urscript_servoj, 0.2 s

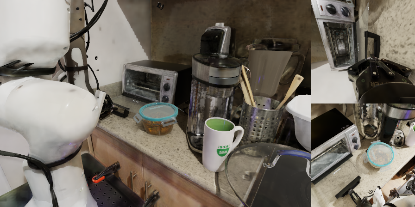R joints 20 15 38 -150 -115 118 65, 387 331 34, 89 1 -45, -45 -1 -89, 0. Camera -73 -379 410, 68 62 -39, 67 -74 -1
servoj([0.3414, 0.2646, 0.6591, -2.6137, -2.0062, 2.0672, 1.1364])
rq_move(254)

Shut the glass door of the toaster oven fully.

servoj([0.2628, 0.0905, 0.6584, -2.5983, -1.8992, 2.3388, 0.9670])
